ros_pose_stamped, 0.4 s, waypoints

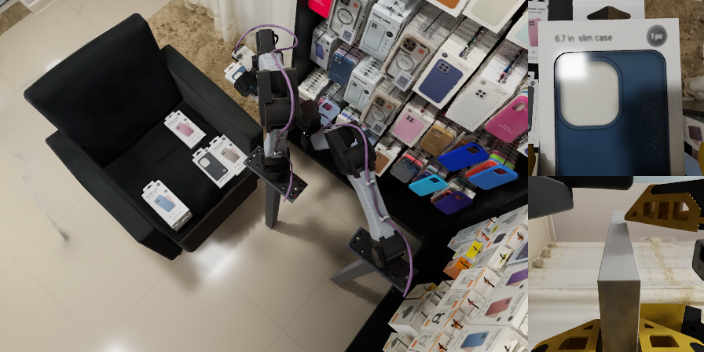R 196 406 344, -1 100 1, -1 -1 100, 15. L 193 482 365, 4 48 -88, 100 -1 4, 92. Camera -346 -40 1473, 26 22 -94, 65 -76 0
right_pose: {position: {x: 0.1958, y: 0.4055, z: 0.3442}, orientation: {x: 0.006, y: -0.703, z: -0.712, w: 0.001}}
right_gripper: {position: 0.0149}
left_pose: {position: {x: 0.1933, y: 0.4824, z: 0.3653}, orientation: {x: -0.685, y: -0.684, z: -0.190, w: 0.162}}
left_gripper: {position: 0.0916}

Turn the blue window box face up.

right_pose: {position: {x: 0.1958, y: 0.4055, z: 0.3442}, orientation: {x: 0.004, y: -0.703, z: -0.711, w: 0.000}}
right_gripper: {position: 0.0000}
left_pose: {position: {x: 0.1917, y: 0.4811, z: 0.3553}, orientation: {x: -0.690, y: -0.684, z: -0.173, w: 0.162}}
left_gripper: {position: 0.0930}
